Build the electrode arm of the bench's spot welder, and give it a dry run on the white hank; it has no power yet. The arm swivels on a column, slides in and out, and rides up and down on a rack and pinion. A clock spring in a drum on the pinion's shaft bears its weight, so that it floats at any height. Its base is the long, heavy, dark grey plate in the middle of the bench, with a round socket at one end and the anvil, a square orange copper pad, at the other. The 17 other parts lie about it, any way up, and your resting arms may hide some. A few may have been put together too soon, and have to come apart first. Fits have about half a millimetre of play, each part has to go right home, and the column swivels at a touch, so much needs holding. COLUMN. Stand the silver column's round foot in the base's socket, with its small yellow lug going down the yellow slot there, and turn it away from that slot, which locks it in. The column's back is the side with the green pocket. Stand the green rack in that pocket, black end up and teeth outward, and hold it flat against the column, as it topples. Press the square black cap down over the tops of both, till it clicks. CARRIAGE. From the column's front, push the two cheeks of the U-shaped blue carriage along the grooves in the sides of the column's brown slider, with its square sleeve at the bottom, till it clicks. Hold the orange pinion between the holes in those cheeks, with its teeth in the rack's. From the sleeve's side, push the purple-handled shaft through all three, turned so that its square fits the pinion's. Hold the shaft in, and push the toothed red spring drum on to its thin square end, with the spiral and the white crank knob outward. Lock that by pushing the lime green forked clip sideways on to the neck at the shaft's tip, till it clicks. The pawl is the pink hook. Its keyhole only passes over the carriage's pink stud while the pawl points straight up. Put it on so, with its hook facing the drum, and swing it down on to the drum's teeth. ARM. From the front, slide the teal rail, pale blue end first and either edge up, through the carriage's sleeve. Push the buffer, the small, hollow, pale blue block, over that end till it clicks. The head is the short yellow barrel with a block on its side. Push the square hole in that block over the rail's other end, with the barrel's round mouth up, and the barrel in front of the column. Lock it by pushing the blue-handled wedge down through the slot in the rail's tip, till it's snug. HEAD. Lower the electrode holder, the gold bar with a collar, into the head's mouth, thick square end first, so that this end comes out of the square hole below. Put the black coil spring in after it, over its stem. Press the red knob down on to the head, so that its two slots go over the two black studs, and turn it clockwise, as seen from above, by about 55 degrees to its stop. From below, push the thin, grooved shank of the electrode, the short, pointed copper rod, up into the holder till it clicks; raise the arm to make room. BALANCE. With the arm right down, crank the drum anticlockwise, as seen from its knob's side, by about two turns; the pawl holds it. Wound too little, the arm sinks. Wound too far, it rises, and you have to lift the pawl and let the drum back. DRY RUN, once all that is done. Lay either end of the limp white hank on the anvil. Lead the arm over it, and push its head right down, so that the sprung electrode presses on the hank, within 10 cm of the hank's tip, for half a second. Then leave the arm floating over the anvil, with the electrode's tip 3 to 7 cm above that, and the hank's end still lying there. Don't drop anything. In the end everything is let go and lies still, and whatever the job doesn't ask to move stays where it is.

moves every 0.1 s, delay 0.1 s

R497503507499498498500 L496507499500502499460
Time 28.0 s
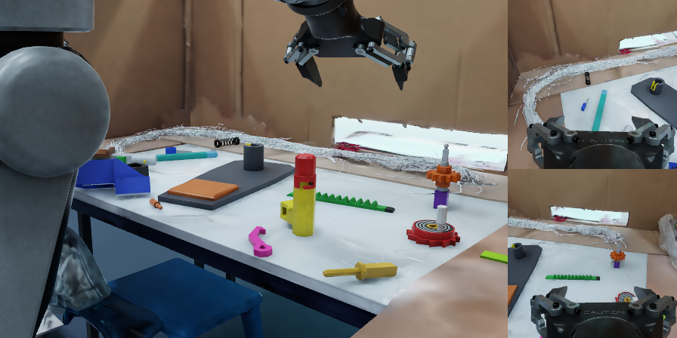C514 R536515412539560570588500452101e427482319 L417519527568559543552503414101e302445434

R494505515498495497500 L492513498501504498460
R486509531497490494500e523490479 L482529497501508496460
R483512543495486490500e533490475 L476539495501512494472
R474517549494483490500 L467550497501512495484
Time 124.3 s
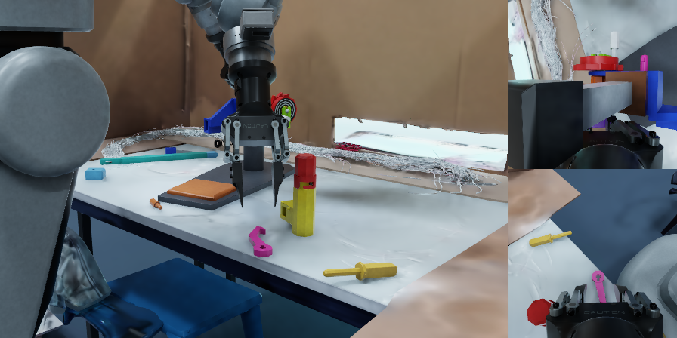C514 R502554416505587452400500491043e532410428 L509540532544586526426551457020e423400522

hold
hold
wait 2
R501507495
R501515491
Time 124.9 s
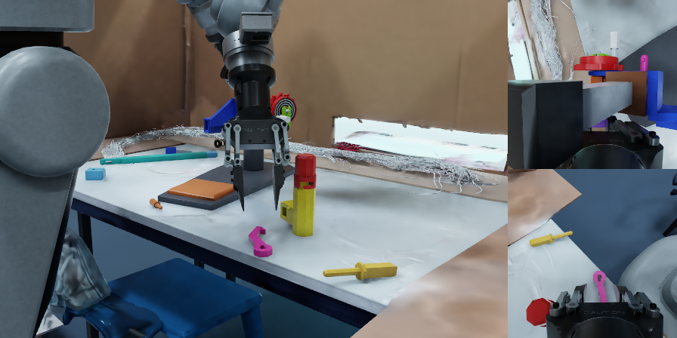C514 R503556415505587451400501491043e532413429 L509540532544586526426551457020e423400522

R501519487
R502520488
R502518489
R501516490
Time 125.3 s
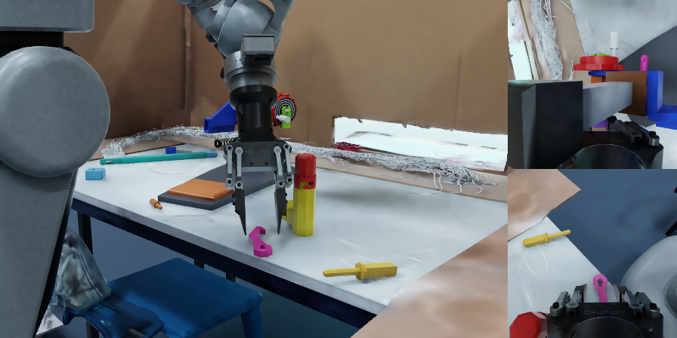C514 R504564410506587451400501491043e533419428 L509540532544586526426551457020e423400522

R500511493
R500507495e496503505
R500504499500500501460e496499506
R501501500500499501460
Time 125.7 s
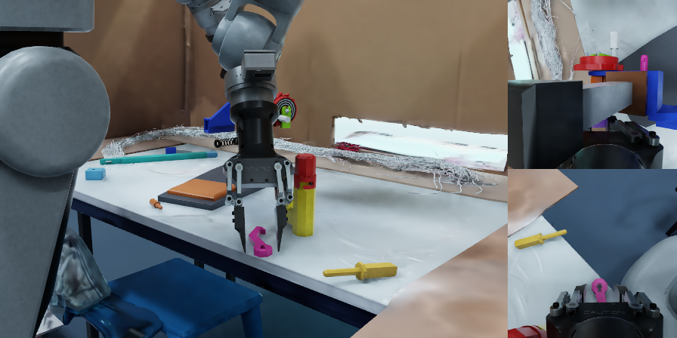C514 R503567408505587451400500491037e533422429 L509540532544586526426551457020e423400522

R502500501500500500468
R501499501500500500477
R501499501500500500477
R501499501500500500477
R500495500
R500491500
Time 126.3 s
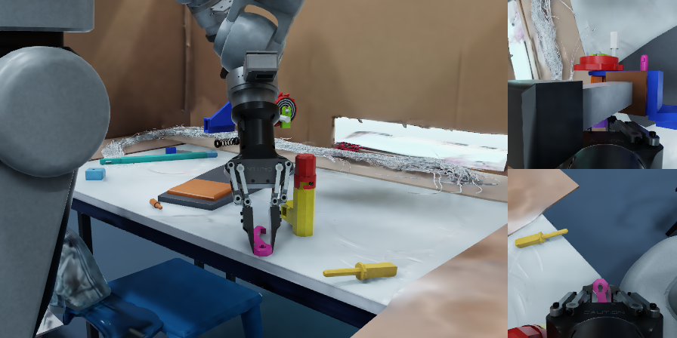C514 R504567409505587451400500491024e533420428 L509540532544586526426551457020e423400522

R499483509505499502490
R499477520510498503490
R499476539519496506490
R499477553526494509490e511459464
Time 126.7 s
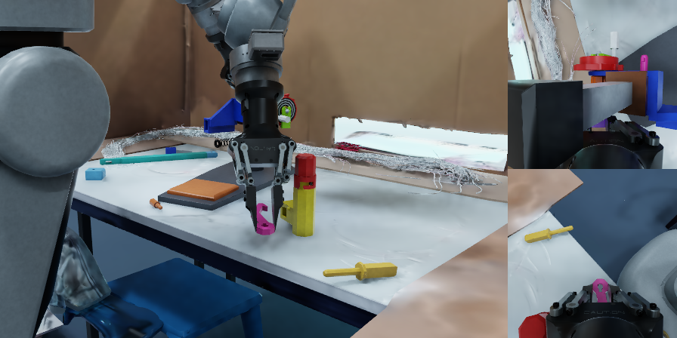C514 R505560415503592461401498488024e535412423 L509540532544586526426551457020e423400522

R499476559529494510490e510462459
R501476561529494510490
R500476561530494510490
R501476562531494510490
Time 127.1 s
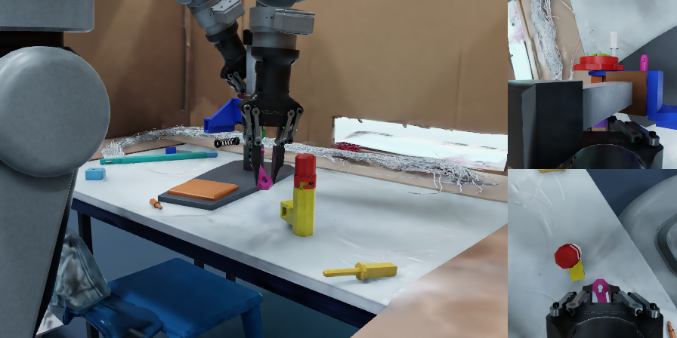C514 R505551440490599503403491475024e541401405 L509540532544586526426551457020e423400522

R500477560530494511490
R503478561530494510490
R505479563530495510490
R504479563530495510490e511534480
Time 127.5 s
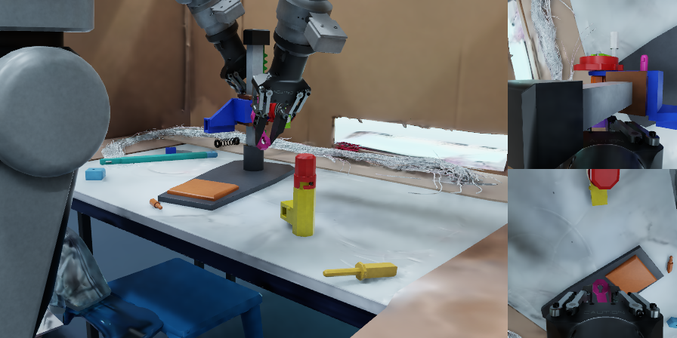C514 R505541469470582549409491460024e546405389 L509540532544586526426551457020e423400522

R505480561529494509490e509540489
R504482558527495509490
R502488548520497507490
R498494537513498504490
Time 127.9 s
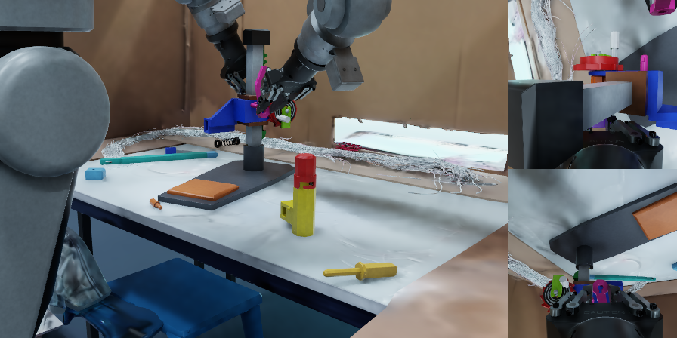C514 R505534490458556571413496451024e548417386 L509540532544586526426551457020e423400522

R496497523506499502490
R496499512e500511501
R497499505e501507497
R498499502
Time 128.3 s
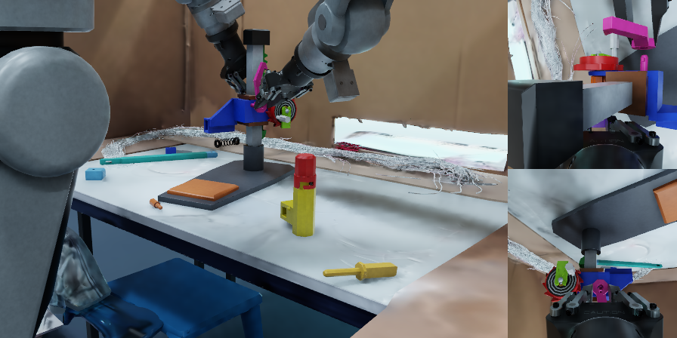C514 R504533499455549575414498450024e549423390 L509540532544586526426551457020e423400522

hold
hold
R499501502501499500490
R498502503501499499490
R496502504
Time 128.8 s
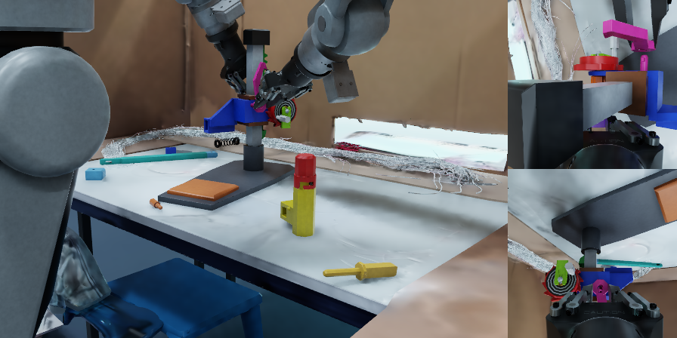C514 R504533499455549575414499449024e549424390 L509540532544586526426551457020e423400522

R495500505
R496500505
R498500504e500505498
R498500503e501506496
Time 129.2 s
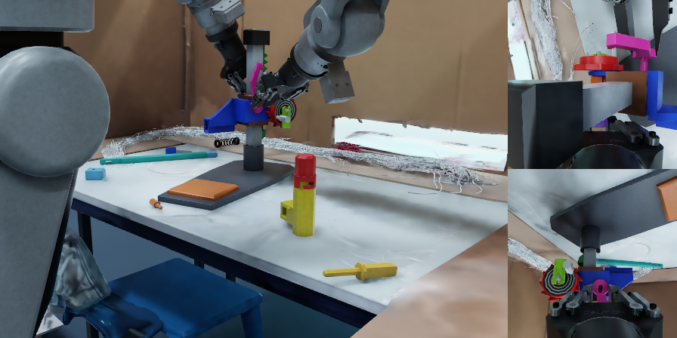C514 R502533501455549575414499449024e548425391 L509540532544586526426551457020e423400522

R499500502
hold
hold
hold
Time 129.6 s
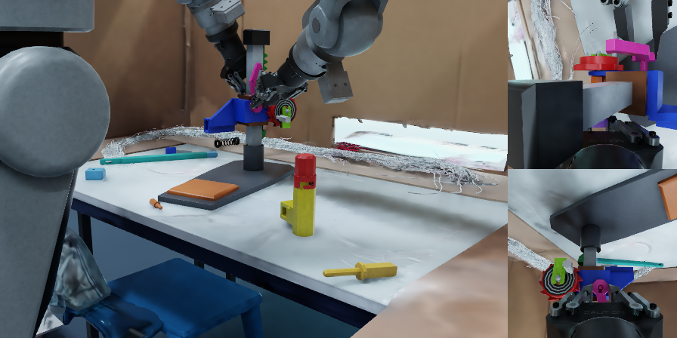C514 R502533502455549575414499449024e548426391 L509540532544586526426551457020e423400522

hold
R498500503
R497500505
R497500505
R498500504
R498500504
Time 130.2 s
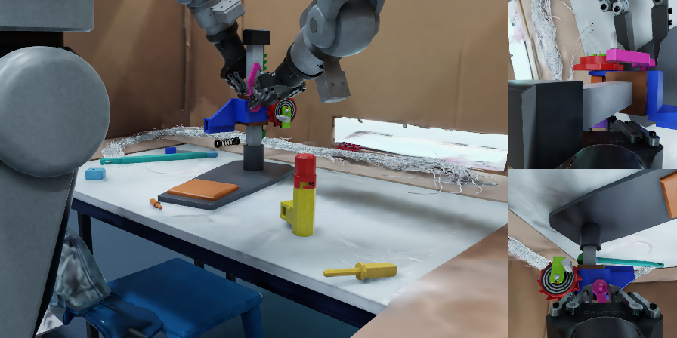C514 R501533503455549575414499449024e548427392 L509540532544586526426551457020e423400522

R498500504
R499500502
hold
hold
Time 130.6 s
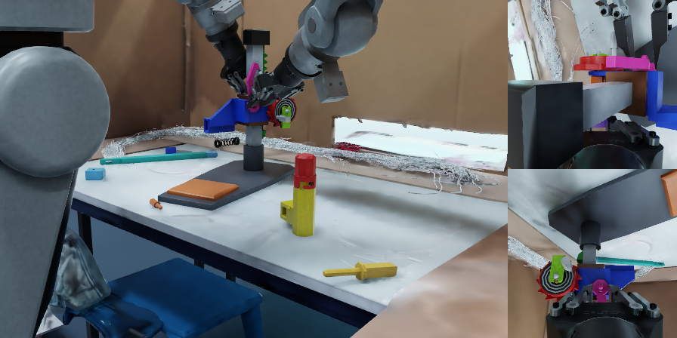C514 R501533504455549575414499449024e548427393 L509540532544586526426551457020e423400522

hold
R499500501498499504490
R499500501495499508490
R499500501491500514490
R499500501488500520490
R499500501487500523490
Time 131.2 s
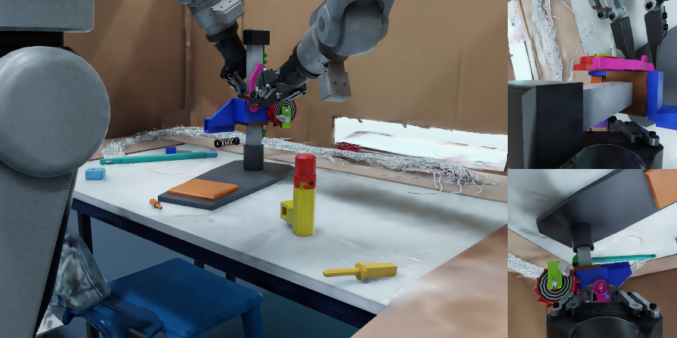C514 R500533504447548570416479450024e548429394 L509540532544586526426551457020e423400522

R500500501487500524490
R500500501487500524490
R500500500486499524490
R500500500487499524490e492529514
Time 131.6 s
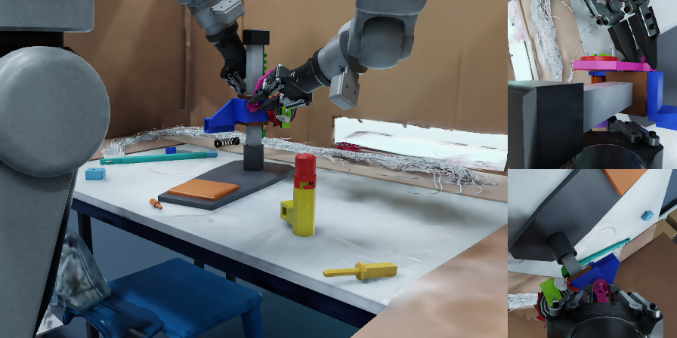C514 R500532504429538559433437460024e546438399 L509540532544586526425551457020e423400522

R500501501488500523490e491531513
R500501501491501517490
R500501501494500510490
R500501501497500504490
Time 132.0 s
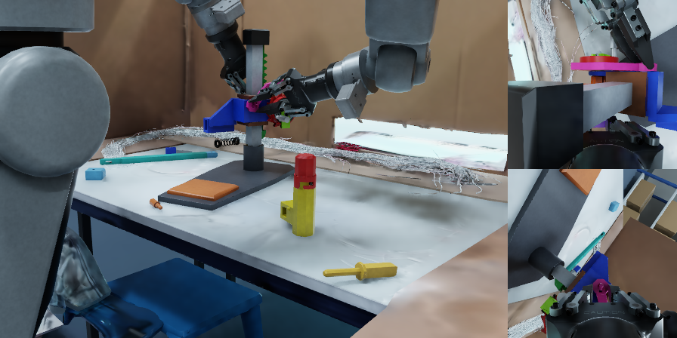C514 R500532504421527555452417471024e543446404 L509540532544586526425551457020e423400522

hold
hold
hold
R499500500500500500514
R499500500500500500507
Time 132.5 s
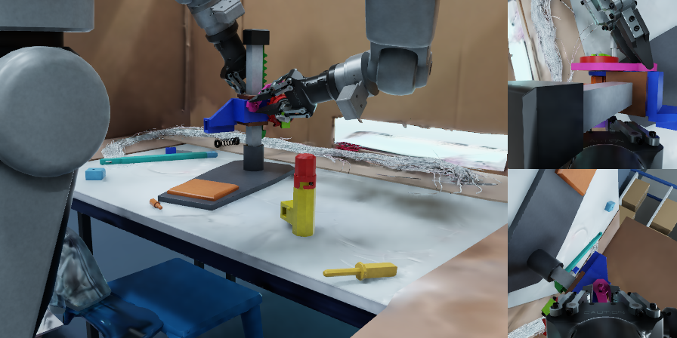C514 R501532504420526554453417471024e543447405 L509540532544586526426551457020e423400522

R499500500500500500505
hold
hold
hold
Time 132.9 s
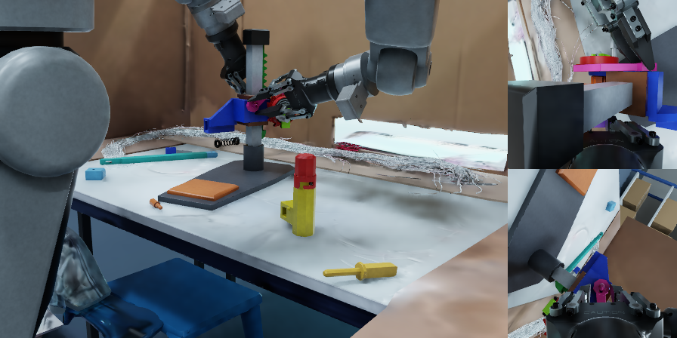C514 R501532504421527555452417471031e543447405 L509540532544586526426551457020e423400522

L500500500500500500514
L500500500500500500508
L499500499500500500506
L499501499
hold
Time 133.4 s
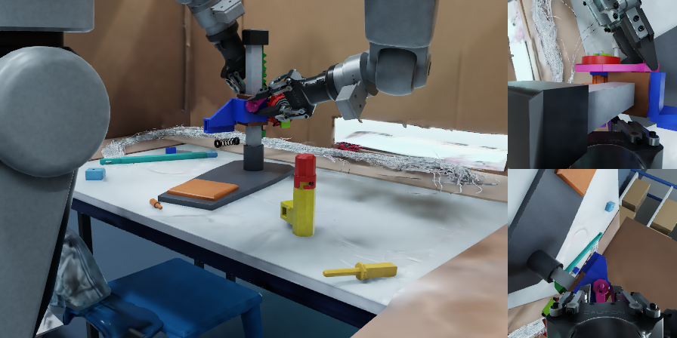C514 R500532504420527554453417471031e543446404 L509540532544586526426551457028e423400522

hold
R505499498 L497497498
R508497496 L495494497
R513489493500499493500 L491487496
R515481490500497486500 L488483495499499501500
R510461495502494475530 L477489497496492502513
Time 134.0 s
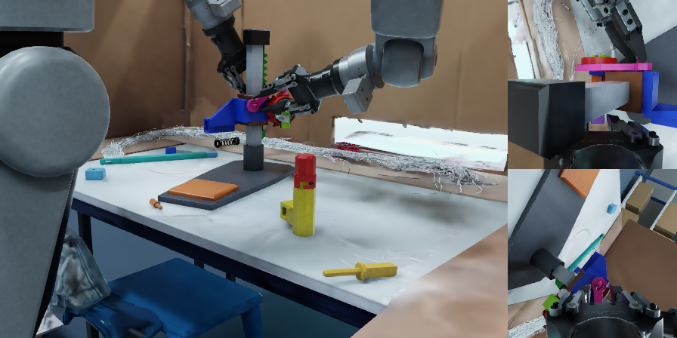C514 R503529502422531553448420471031e544440402 L507536531544586526426551457028e420397522

R503451498502491466530 L467497500494486502513
R496439505503489463521 L456509503491478503509
R494441507502489461505e493429485 L449516506488472504500e478505509
R494445510502489462500e487439494 L445521507487470505500e479506509
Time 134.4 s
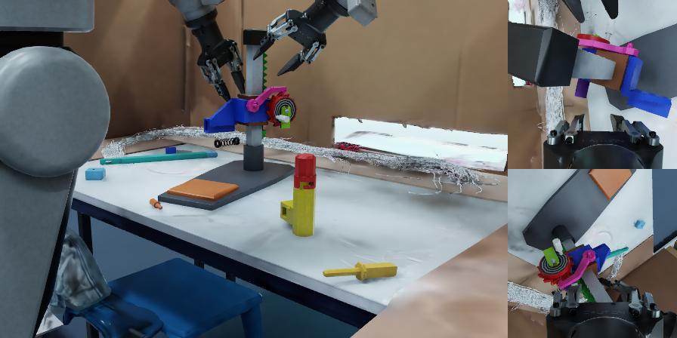C514 R507511503441566547419455461060e546412396 L491537532533590526438542433040e411396525

R493446515503489464500 L445520511488470505500
R495462512502492472500 L444522511487470505500
R497474508501495481500 L444522511487469505500
R501491501500498491500 L445521513488469505500e479506505
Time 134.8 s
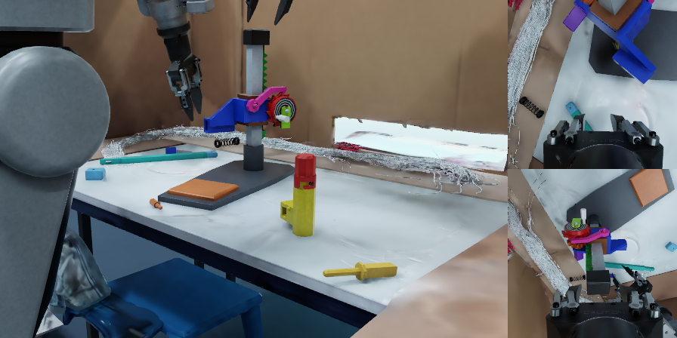C514 R505492509472586543414497450060e539390397 L464547536514598517478520404040e398401530

R501496501e489482505 L445521513488469505500e482503503
R504501499e490483506 L447519514489471505500
R505501499 L449519513489472505500
R504501499 L462515509492479504500
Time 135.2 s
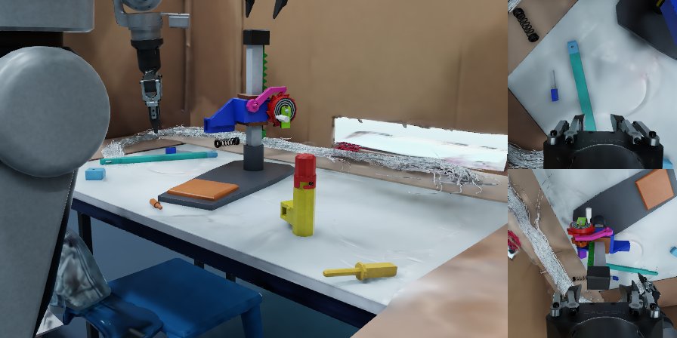C514 R504491509473586544414499449060e536385399 L444554538503600505515504401040e391403531

R502501500 L475510508495486502500e503497499
R502500500e494492504 L489505504498493501500e510493498
R502500500e494492504 L495501505
R502500500
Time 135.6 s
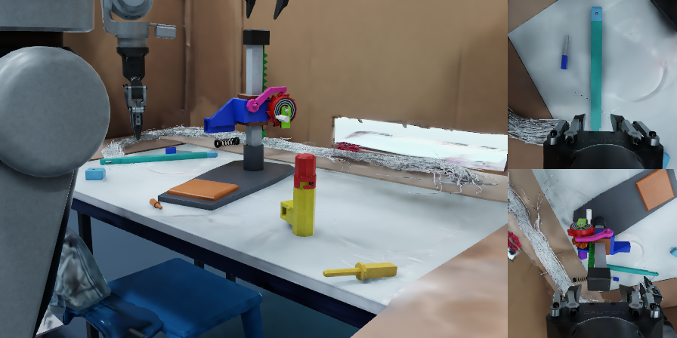C514 R504491509473586543414499449060e535384399 L435558540500600499532499405040e389404531

hold
hold
R498508504 L500508501
R495516509499502501500 L500517501
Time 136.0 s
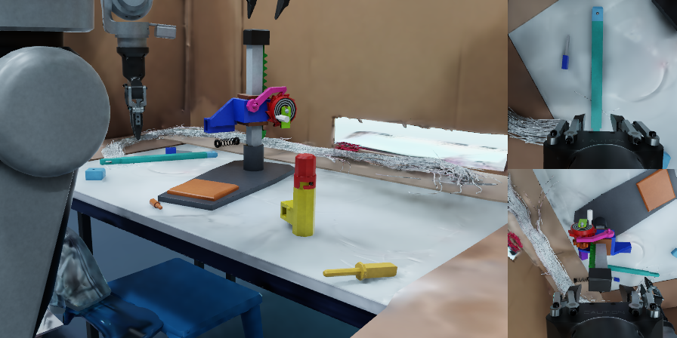C514 R505491509474586544414500449060e535384400 L435558540500600499533499405040e390404532

R493522510 L499522500e521510501
R494521510 L500523501e524510500
R495515507 L499521502
R497509505 L498519502
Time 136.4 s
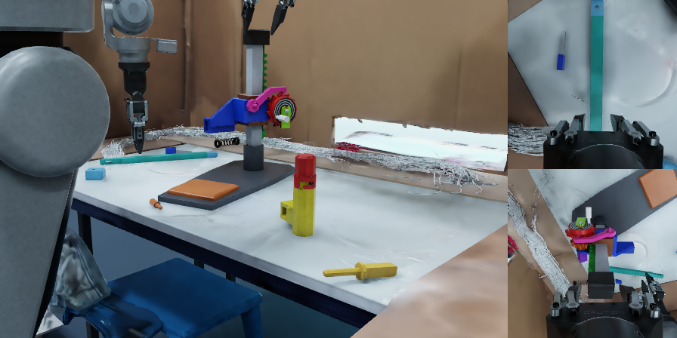C514 R503499513474586543413498451060e535387406 L435567540500600499532499405040e396408532

R498504503e495496507 L500512501
R499501501e495494505 L501507500
R501500500500500499460 L501503501500500499460e510499498
R500500500500500500460 L501501500500500500460e509497498
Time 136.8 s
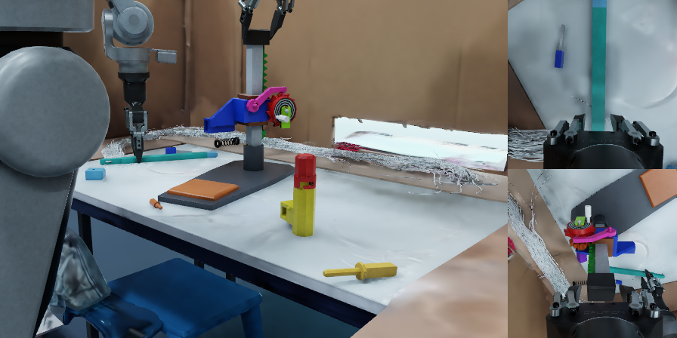C514 R502501514474586543413498451049e534387408 L435572540500600499533499406028e398412533

R499500500500500500460 L499500501500501501472
R500500500500500500460 L500500501500500500481
R500500500500500500460 L499501500500500500481
R500500500500500500460 L499501500500500500481
